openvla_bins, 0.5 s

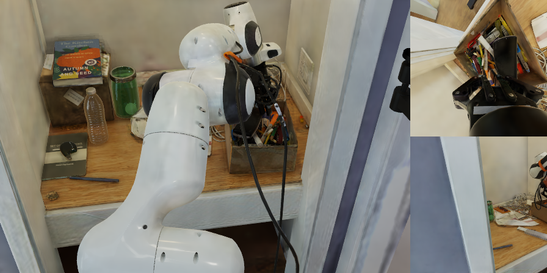R 186 -79 1428, 30 82 48, -78 -8 62, 19. Camera 961, 0 -79 -62

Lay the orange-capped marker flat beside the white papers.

128 129 129 128 127 129 56
